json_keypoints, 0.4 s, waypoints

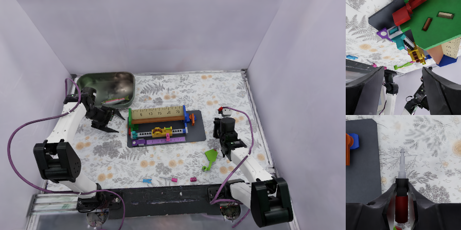R 319 -281 81, 80 -1 -60, -3 -100 -1, 19. L 323 212 152, 7 -39 -92, 89 -38 24, 61. Camera -81 -27 966, 48 -3 -88, -4 -100 1
{"right": {"points": [223.3, -279.4, 152.9, 320.0, -261.5, 81.3, 318.9, -300.9, 80.9]}, "left": {"points": [313.8, 259.0, 261.7, 359.1, 196.4, 161.2, 286.4, 227.2, 142.1]}}

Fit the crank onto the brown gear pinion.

{"right": {"points": [262.5, -240.7, 204.2, 347.9, -243.7, 119.4, 347.2, -263.5, 121.8]}, "left": {"points": [313.7, 259.0, 261.7, 359.4, 196.3, 161.4, 286.1, 227.4, 142.0]}}
